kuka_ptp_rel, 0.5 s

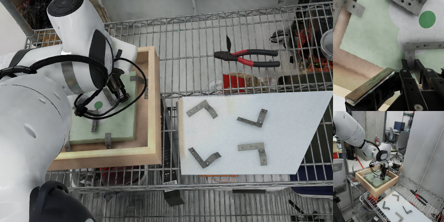R joints 4 58 2 -72 -4 130 66, 746 73 66, 0 -1 -100, 84 54 -1, 15. Camera 295 -207 866, 44 17 -88, 6 -98 -16

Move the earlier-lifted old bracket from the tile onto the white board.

PTP_REL {A1 -0.02, A2 -0.99, A3 0.01, A4 -0.43, A5 0.00, A6 -0.44, A7 0.01}
GRIP(0.4)
